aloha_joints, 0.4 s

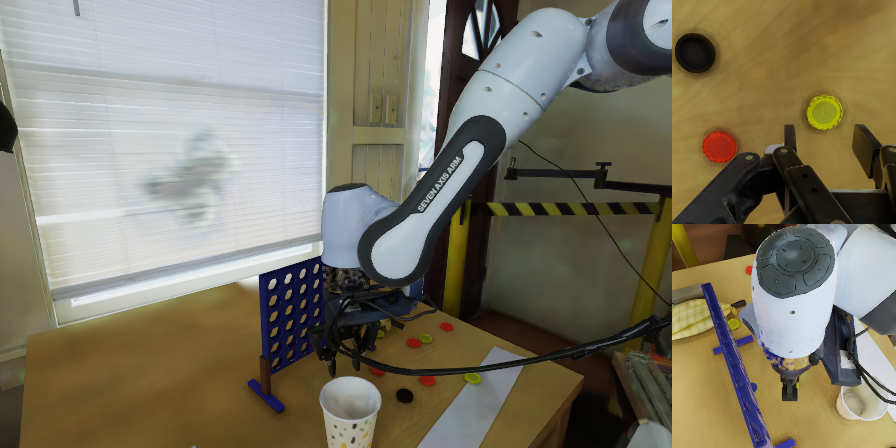R joints 8 34 3 -113 -3 146 56, 599 117 53, -1 0 -100, 67 74 0, 46. Camera 363 636 479, 43 -87 -25, -89 -45 1
[0.141, 0.599, 0.047, -1.970, -0.055, 2.556, 0.975, 0.52]

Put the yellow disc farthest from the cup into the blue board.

[0.150, 0.624, 0.040, -1.949, -0.056, 2.567, 0.996, 0.53]
